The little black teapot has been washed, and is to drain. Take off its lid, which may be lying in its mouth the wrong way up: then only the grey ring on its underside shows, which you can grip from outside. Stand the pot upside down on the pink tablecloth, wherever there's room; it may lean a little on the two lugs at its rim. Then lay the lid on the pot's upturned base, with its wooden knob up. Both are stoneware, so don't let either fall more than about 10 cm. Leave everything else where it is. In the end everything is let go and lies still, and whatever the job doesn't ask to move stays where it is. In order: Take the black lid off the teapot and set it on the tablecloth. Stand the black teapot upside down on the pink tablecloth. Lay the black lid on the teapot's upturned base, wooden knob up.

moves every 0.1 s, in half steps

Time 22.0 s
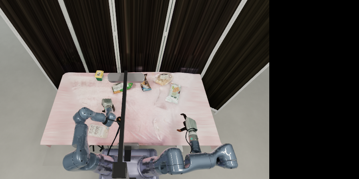C556 R590767361431557544528464589106e614689285 L452794407500600499492501600083e431700347

R475488513497494508500 L499440507
R473488514497494508500 L509440505503500492490
R464484518497494512500 L517434494500500485490
R464484518496492511500 L517434499502500484490
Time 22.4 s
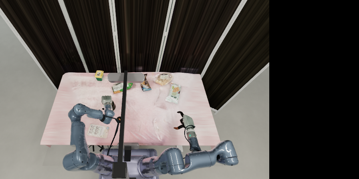C556 R585765364425553541527468591106e614686288 L454783407506600499492502600083e427692348

R457480522495490513500 L521448497503500477490
R450476525492490517500 L533458490503502468490
R442474528493488519500 L538460487503502463490
R444476527495488518500 L538462487503502463490
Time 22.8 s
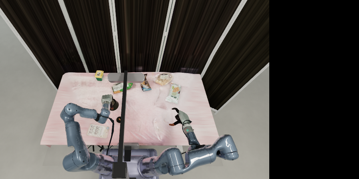C556 R574760370416544532523476594106e613680293 L461774404530595501493502600083e417686345

R444476527495488518500 L535464486501502464490
R444476527493490519500 L535464486501502464490
R444476527492488517500 L538464487503502463490
R442474528493488519500 L540464486503504463490
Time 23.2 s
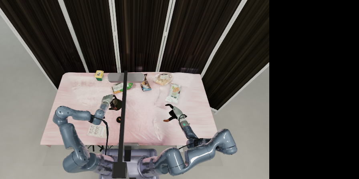C556 R563755374409534524519483597106e611677298 L468768402551586501494502600083e409686341

R444474527494488516500 L538464487501504464490
R446476527494488516500 L538464487501502464490
R447476528495488518500 L538464487503502463490
R445476529495488518500 L541466484503502463490
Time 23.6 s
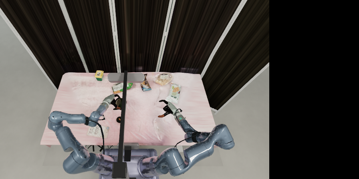C556 R551749381403520514513491599106e609675304 L477761399574567501496502600083e400692334

R442478526494488516500 L541466484501502464490
R443478526494488516500 L543466483501502462490
R443478526494488516500 L541466484502502462490
R442478526496488515500 L541466484503504463490
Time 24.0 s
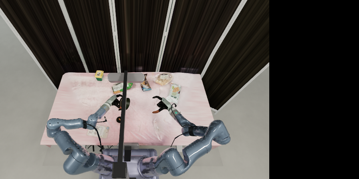C556 R540745386401508506506497600106e606675310 L485755395589545501498502600083e395702327

R437480522495490513500 L543466483503504463490
R437486515496492511500 L542464486501502462490
R441490509497496508500 L536468488500500465490
R450496505 L531472490502500471490
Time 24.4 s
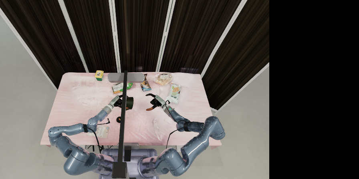C556 R528742389400503501501499600106e603677315 L493749392598522500500502600083e395714321

R455496503500498504500 L525478491503500477490
R475496503 L515486495501502487490
R480498500 L512488497501502488490
R479498503 L513484499501500488490
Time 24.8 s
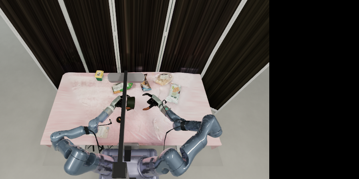C556 R522742390400501501501498600106e601678318 L496746391599511499501501600083e396721316

R476498500 L514486496501500487490
R482500499 L512486497501500488490
R484500498 L508490499500500491490
R484500498 L508488499501500493490
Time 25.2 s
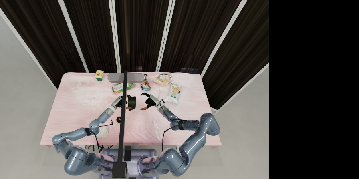C556 R519742390400501501501499600106e600678320 L498745390600505499501501600083e398725314

R484500498 L508488499501500493490
R487500499 L508488499500500491490
R491500500 L506492499501500493490
R496500500 L502494499
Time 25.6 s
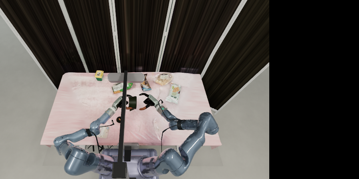C556 R517742390400501501501499600106e599679322 L500744390600500499501501600083e399728312

L500494500
L501494502
L501494502
L501494502
